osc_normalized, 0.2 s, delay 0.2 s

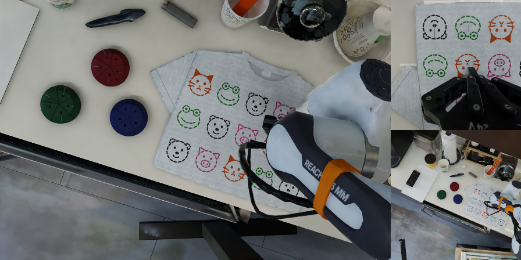R 425 0 202, -27 8 -96, 33 94 -2, 2. Camera 439 300 1010, 1 -15 -99, 1 -99 15

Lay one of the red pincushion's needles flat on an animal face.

[0.000, 0.002, 0.001, 0.000, 0.000, 0.000, 1.00]
